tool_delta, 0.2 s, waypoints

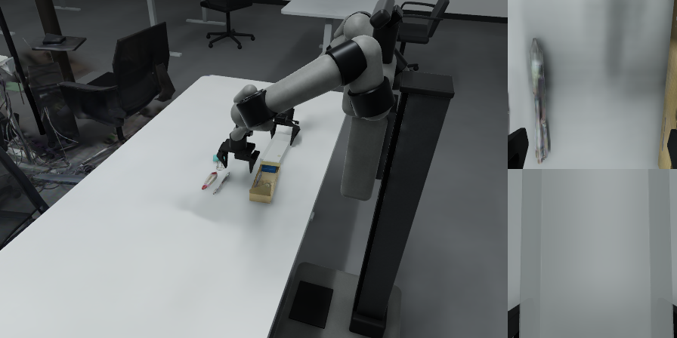R 109 850 1381, -17 87 -47, -94 0 33, 75. L -57 799 1125, -2 100 7, 96 4 -28, 88. Camera 870, 0 58 81, 100 0 0

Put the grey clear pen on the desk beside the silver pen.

R500500500500500500493 L507534502497501497502
